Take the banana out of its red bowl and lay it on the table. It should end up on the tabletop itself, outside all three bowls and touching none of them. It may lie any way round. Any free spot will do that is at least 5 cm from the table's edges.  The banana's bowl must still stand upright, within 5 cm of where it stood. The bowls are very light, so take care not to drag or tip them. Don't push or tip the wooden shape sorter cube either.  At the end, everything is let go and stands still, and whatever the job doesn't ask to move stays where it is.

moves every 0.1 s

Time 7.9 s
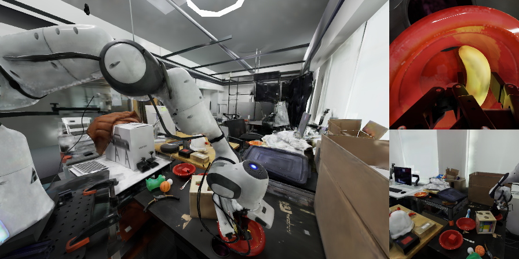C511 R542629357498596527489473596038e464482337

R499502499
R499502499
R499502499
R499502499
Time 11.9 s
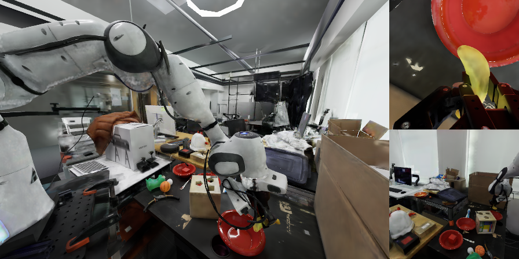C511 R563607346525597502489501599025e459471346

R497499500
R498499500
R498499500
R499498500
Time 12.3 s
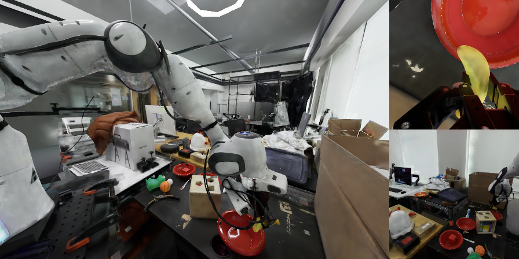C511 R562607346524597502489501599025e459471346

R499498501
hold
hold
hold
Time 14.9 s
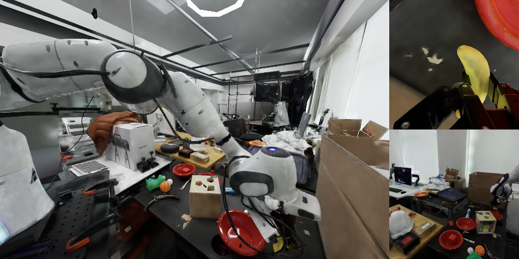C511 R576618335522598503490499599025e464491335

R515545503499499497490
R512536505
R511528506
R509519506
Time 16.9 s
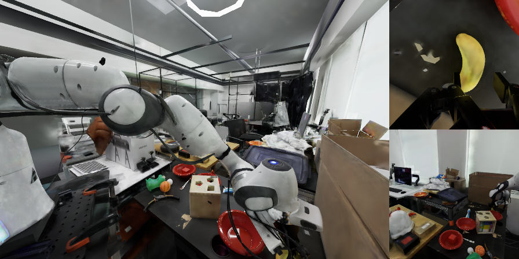C511 R581626336525597503489500599046e462506332

R485442499e507415510
R477439501501499502540
R471439504501499503540
R470455506501499503539
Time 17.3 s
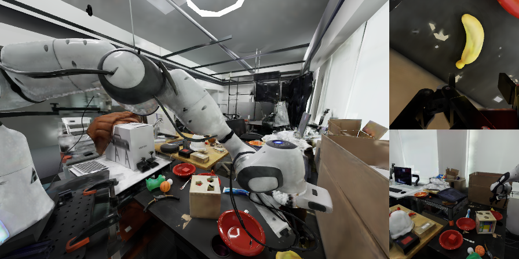C511 R583610334526596501491501600058e464490334

R471472508501498503530
R474487507501498502522
R478496505501497502513
R482498504501497501500
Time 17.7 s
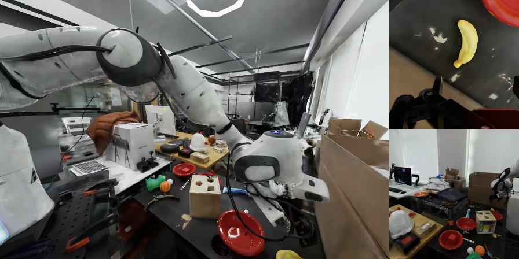C511 R579604334524597501491501600088e464480336

R485497505501497500500
R486497504
R485501501
R486505497
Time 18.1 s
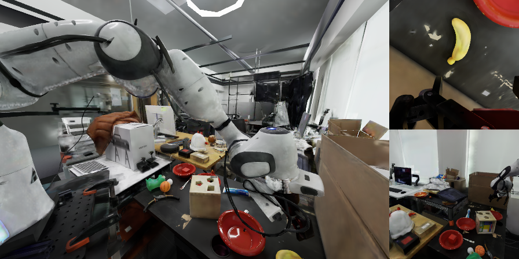C511 R578601337526597503488500599088e463476336

R489508494
R494508494
R498506496
R502503499
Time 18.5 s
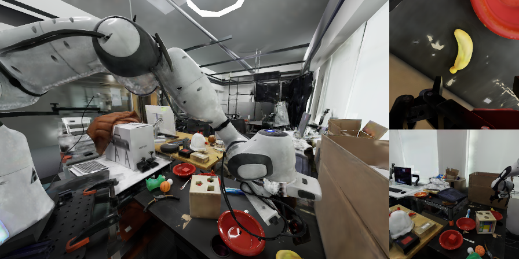C511 R575603336524597503489500599088e463475336

R504501500
R504500501
R504500501
R504500501
R504501501
R504501501
R503502501
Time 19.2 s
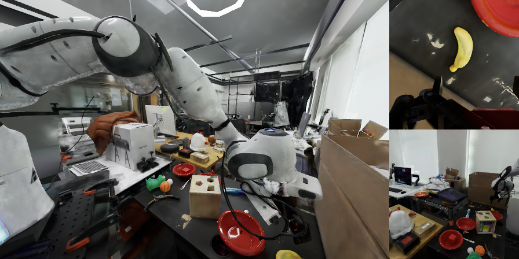C511 R575602336524597503489500599088e463475336

R502503500
R501503500
R500503500
R500502500
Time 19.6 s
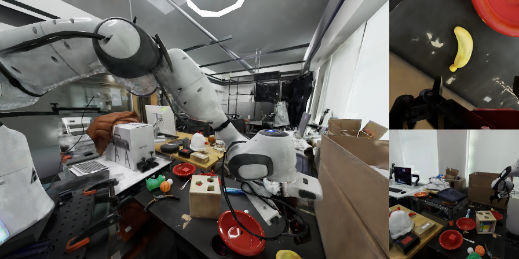C511 R576603336525597503488500599088e463476336

hold
hold
hold
hold
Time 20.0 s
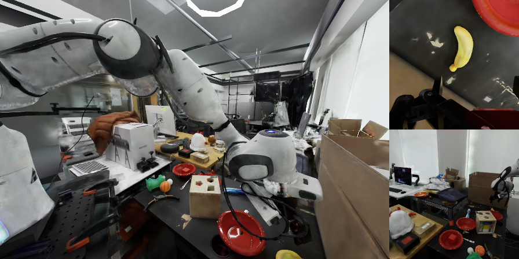C511 R576603336525597503488500599088e463476336

hold
hold
hold
hold
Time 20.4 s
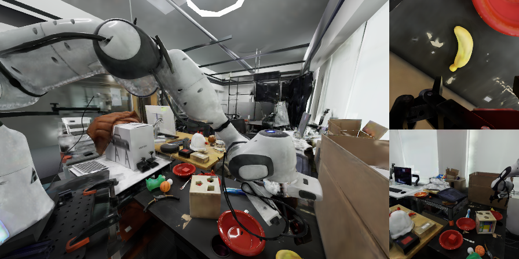C511 R576603336525597503489500599088e463476336

hold
hold
hold
hold
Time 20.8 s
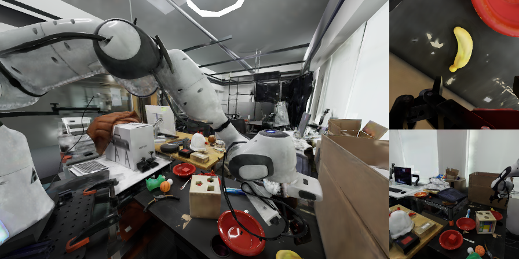C511 R576603336524597503489500599088e463476336

hold
hold
hold
hold
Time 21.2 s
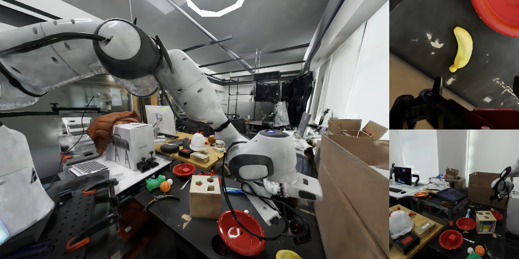C511 R576603336524597503489500599088e463476336

done
